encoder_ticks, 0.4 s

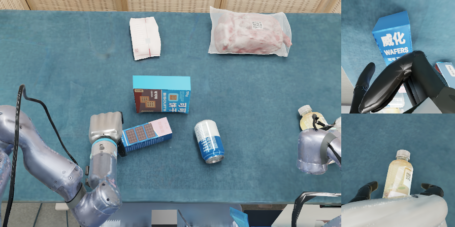R joints 29 -87 33 -93 5 85 -32, 378 -445 67, 43 24 -87, 49 -87 0, 87, tips -7 78 135, -17 149 141, -25 76 98, -38 82 79, -53 78 68. L joints -62 -111 -9 -105 4 104 47, 333 124 56, 6 -35 -93, 99 17 0, 89, tips 5 75 136, 17 150 140, 25 80 93, 39 85 77, 54 82 65. Camera 0 2 854, 46 -1 -89, 2 -100 2
2373,1058,2422,993,2103,3017,1685,87,-7,78,135,-17,149,141,-25,76,98,-38,82,79,-53,78,68,1337,786,1940,854,2099,3232,2579,89,5,75,136,17,150,140,25,80,93,39,85,77,54,82,65

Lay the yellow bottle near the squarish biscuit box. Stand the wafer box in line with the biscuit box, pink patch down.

2373,1037,2412,1025,2088,3001,1693,94,-7,78,135,-17,149,141,-25,76,98,-38,82,79,-53,78,68,1347,771,1955,887,2110,3213,2568,94,5,75,136,17,150,140,25,80,93,39,85,77,54,82,65
